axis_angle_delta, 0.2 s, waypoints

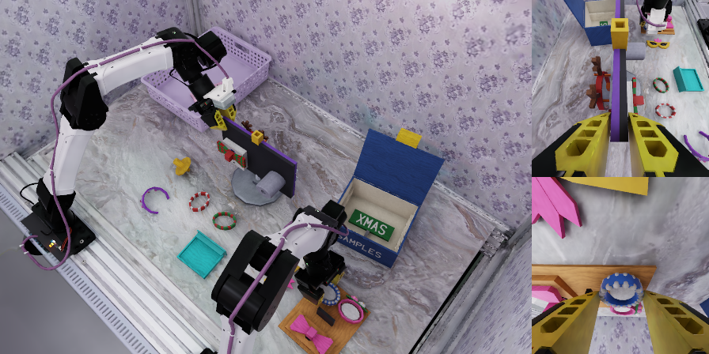R 309 -323 28, -2 -34 -94, 100 -1 -2, 51. L 431 113 175, 1 -70 -71, -100 -3 2, 18. Camera -68 -481 1057, 42 38 -82, 67 -74 -1

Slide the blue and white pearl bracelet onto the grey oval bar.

right position: 0.4 0.1 3.3; rotation: -0.18 -0.98 -0.04 0.4; gripper: 1.1
left position: 0.0 0.0 0.0; rotation: -0.99 0.07 0.15 0.4; gripper: 1.8
